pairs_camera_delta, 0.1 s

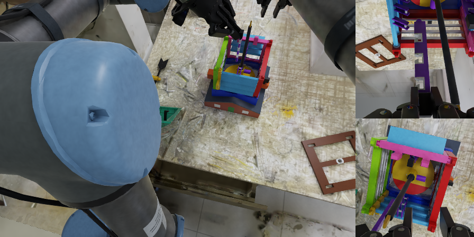R 254 -295 645, 0 42 91, 100 7 -3, 28. L 168 -244 665, 75 44 48, 30 -89 35, 14. Camera 885, -13 -40 -91

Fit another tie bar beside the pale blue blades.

R: position x=+9 y=+9 z=-3 rotation rx=+1.4 ry=-2.9 rz=-2.7 grip=+4 | L: position x=+5 y=+4 z=+5 rotation rx=-0.1 ry=+0.0 rz=-0.1 grip=-14
